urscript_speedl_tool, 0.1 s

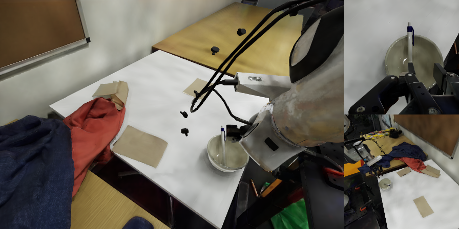R 216 352 293, 4 87 50, 100 -1 -5, 33. Camera 508, 6 69 72, 100 -9 0

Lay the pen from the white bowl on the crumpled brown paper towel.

speedl(in_tool([-0.001, 0.005, 0.028, 0.04, 0.02, -0.07]), a=5)
rq_move(157)
